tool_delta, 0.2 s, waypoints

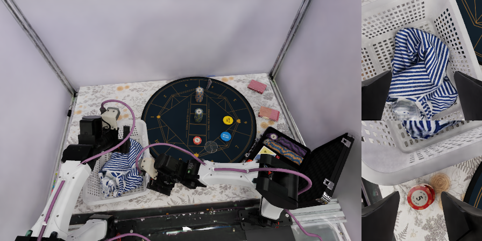R -107 854 253, -67 73 12, 17 0 98, 59. L -265 745 384, 16 71 69, 98 -3 -19, 88. Camera 930, -2 84 54, 100 2 0

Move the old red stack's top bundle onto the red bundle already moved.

R475499520500499501501 L500500500500500500501
